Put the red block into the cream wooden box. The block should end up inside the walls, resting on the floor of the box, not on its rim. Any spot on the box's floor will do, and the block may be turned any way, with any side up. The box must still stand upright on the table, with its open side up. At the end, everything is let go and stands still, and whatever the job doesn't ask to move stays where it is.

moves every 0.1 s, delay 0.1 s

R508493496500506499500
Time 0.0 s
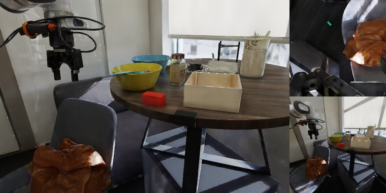C522 R433542399495599484413504550088e365443318

R516487493501512499500
R529476486501522498500
R539467480501529498500
R547461475501534497491
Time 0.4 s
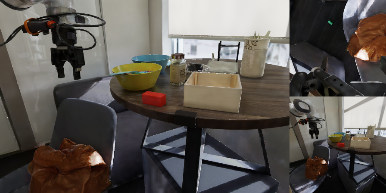C522 R440538397495599486423505563088e365443318

R551459474502537497491
R554462473502539497487
R555465473501540498495
R558472473501541498490
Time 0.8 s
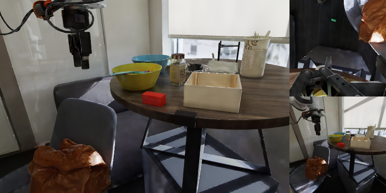C522 R456526388496600491452506587073e366443318

R560478473501541499495
R562486473501541499489
R562492473501541500494
R563499474502541500489
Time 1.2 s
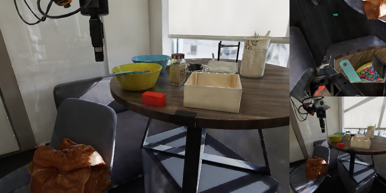C522 R474521378498600495491505599062e372443322

R563504476502541499494
R563511478503540498492
R564517480503540498500
R557521483504536498500
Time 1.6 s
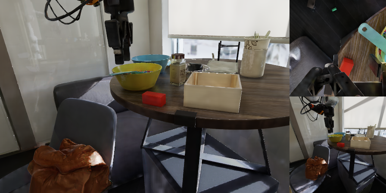C522 R492523369499600497531503595052e381444326

R550522486503532498500
R538519491503522499500
R528514495502513499500
R517507499502507500500
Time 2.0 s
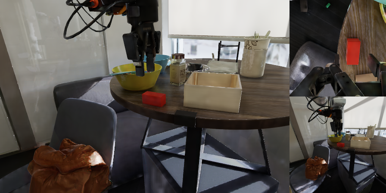C522 R504530363500600498554501584052e389446329

R510502502502504500500
R506499503502503500500
R504499503502502500500
R503499502
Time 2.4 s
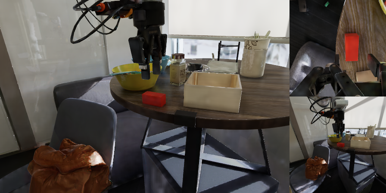C522 R506530363500600498555501583052e391446330

R502500502
R502500502
hold
hold
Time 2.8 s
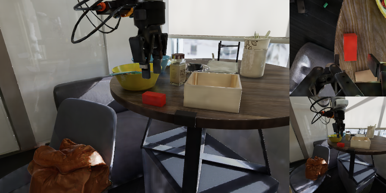C522 R506530364500600500556500583052e391447330

hold
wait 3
R500510500500498500500
R500520500500497500500
R500532500500495500500
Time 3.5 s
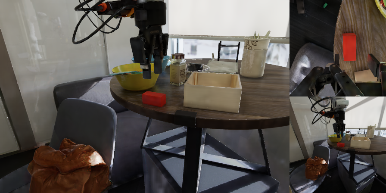C522 R507531364500600500556500583052e392447331

R498541499500494500500
R497541499501495500500
R496538498501496500500
R495528498501496500500
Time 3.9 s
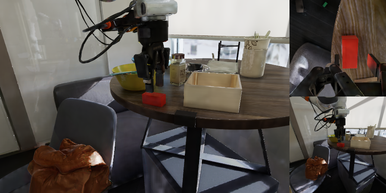C522 R508542364500600499555501584052e395448332

R495520498501496500500
R495511498501496500500
R495506498501497499500
R495503498501497499500
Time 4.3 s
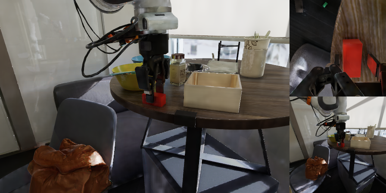C522 R508547364499600499554501584052e396448333

R495502498501497499500
R494502498501497500460
R494502498501497500460
R494501498501497500460
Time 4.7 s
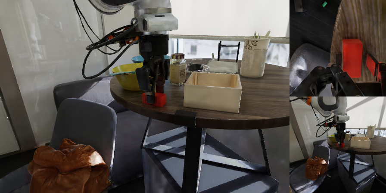C522 R508548364500600500553500585039e396448333

R495499499500498500461
R496498499500499500470
R497498500500500500471
R498498500500500499471
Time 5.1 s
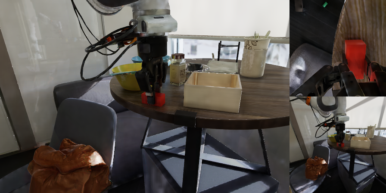C522 R506548364500600500552500585029e395448332

hold
hold
hold
hold
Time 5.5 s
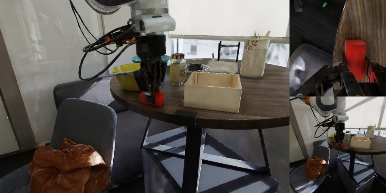C522 R506547363500600501552499585029e394448332

hold
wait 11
R503492500
R506484500
R510469501500495500490
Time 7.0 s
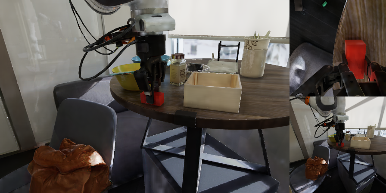C522 R507547364501600500552499586029e394448332

R513456500500490501490
R515447500500481502490
R518444499499473502490
R528451498499468503490
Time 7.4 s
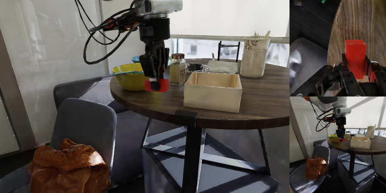C522 R511534365503600500540499592029e395448332

R536460498499465503490
R548478499499464503490
R556493502500464504490
R560505506500464505490
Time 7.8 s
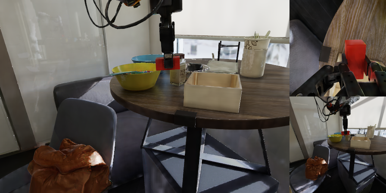C522 R521523363504600499507501600029e402451334

R562510508501463505490
R559510509501465504490
R556509510502467504490
R545506509503476504490
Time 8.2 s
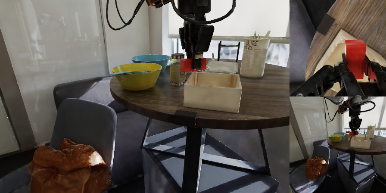C522 R537526363503600497474503597029e416461339

R536504509503485504490
R523502508503491503490
R513500509503494503490
R505499508504495503490
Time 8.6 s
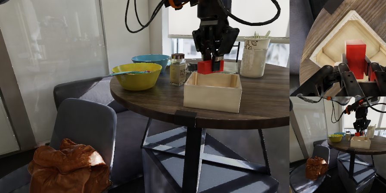C522 R545528363502600497465504593029e426470340

R501498508504496503490
R499498506504497503490
R498499505504497503490
R499500504503497502490
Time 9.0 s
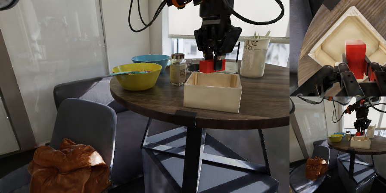C522 R546527364501600498463502593029e428472340

R500501503502498502490
R500501502
hold
hold
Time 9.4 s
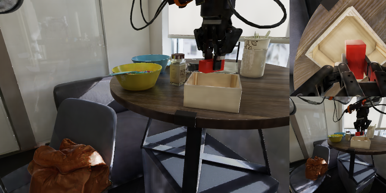C522 R546527365499600500461499592029e429474340

hold
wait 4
R500510498
R501521498
R502535497
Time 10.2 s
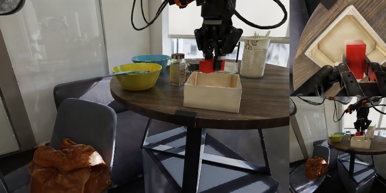C522 R546528365499600500461499592029e430474340

R503546498
R503547498
R501543500
R499532500
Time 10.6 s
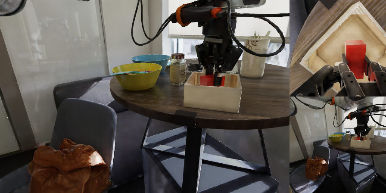C522 R547541364498600500462499592029e430475340

R498523501
R498513501
R498506502
R498502502
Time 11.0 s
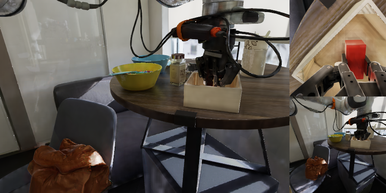C522 R547546364497600500462499592029e430475341

R499500502
R498500502501499497514
R498500501501499497512
R496501501500500498512
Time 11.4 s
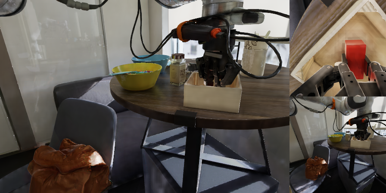C522 R548546364500600500462500592036e430474341

R495501500500500500505
R495501499
R498501498
R500502498
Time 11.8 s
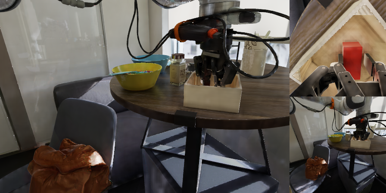C522 R546546365500600501461499592041e428473341

R501501498
R502501499
R502500499
R502500499
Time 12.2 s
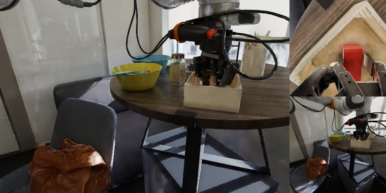C522 R546546364499600501462499592041e428472340

R502491500
R502483500
R501467500
R499453500
R491446498499500501524
R486444497499500501524
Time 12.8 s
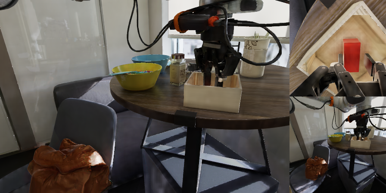C522 R546536364501600501461500592044e427471340

R484455496499500502540
R483466495499500502535
R488481495498500502525
R492492496498501502516
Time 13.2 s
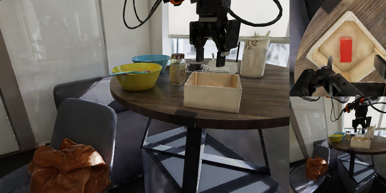C522 R543524364502600502461499592081e424468339

R494499497498501502506
R495502497498501502500
R495501497498501502500
R495501497498501502500
